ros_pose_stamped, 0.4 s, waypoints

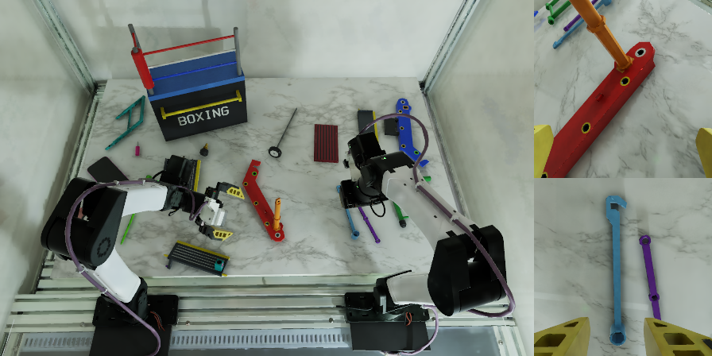R 251 -246 100, 22 1 -98, 15 -99 2, 33. L 226 71 68, -10 -89 -45, -84 32 -44, 92. Camera -170 -5 946, 50 -1 -87, -1 -100 1
right_pose: {position: {x: 0.2515, y: -0.2459, z: 0.0997}, orientation: {x: 0.991, y: 0.076, z: 0.108, w: 0.004}}
right_gripper: {position: 0.0331}
left_pose: {position: {x: 0.2258, y: 0.0708, z: 0.0677}, orientation: {x: 0.388, y: -0.757, z: 0.437, w: 0.292}}
left_gripper: {position: 0.0915}

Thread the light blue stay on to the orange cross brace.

right_pose: {position: {x: 0.2682, y: -0.2429, z: 0.0147}, orientation: {x: 0.992, y: 0.076, z: 0.102, w: 0.001}}
right_gripper: {position: 0.0321}
left_pose: {position: {x: 0.2257, y: 0.0708, z: 0.0677}, orientation: {x: 0.388, y: -0.757, z: 0.438, w: 0.291}}
left_gripper: {position: 0.0922}
